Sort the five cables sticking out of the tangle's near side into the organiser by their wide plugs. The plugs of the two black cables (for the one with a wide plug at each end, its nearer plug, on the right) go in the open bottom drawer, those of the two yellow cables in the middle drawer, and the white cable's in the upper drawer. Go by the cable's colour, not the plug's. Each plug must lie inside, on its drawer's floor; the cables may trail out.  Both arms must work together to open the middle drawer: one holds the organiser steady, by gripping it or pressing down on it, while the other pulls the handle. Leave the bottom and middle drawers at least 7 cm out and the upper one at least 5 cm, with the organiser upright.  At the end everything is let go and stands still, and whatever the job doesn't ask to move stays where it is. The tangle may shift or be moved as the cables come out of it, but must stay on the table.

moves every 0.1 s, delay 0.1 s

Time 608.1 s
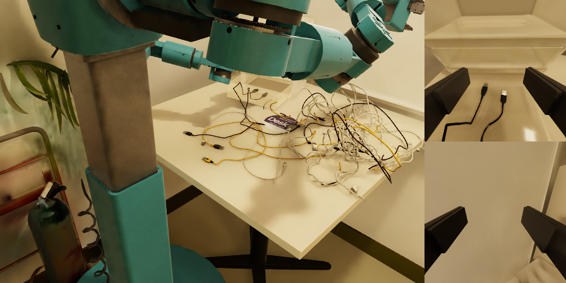C533 R654564530572543554470590470071e576551419 L549627581546546576585501448071e439587527

hold
hold
R499500501e499499501
R497502503498500498500e498499502
R493505507497498496500e496499504
R489507510496497495500e495500504
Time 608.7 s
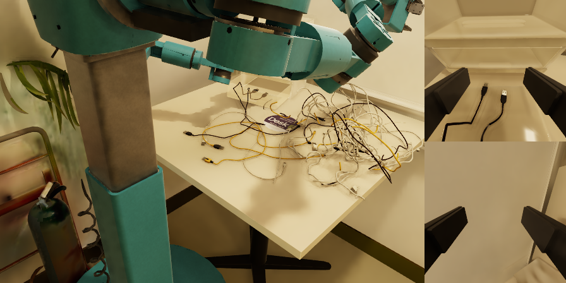C533 R653565531573542554472590468071e575551420 L549627580546546576585501448071e439588527

R487508512494497494500e494498506
R484510515493496492500e492498507
R482512516493495490500e491500507
R480513517492494489500e489500508
R479514518491494489500e487500510
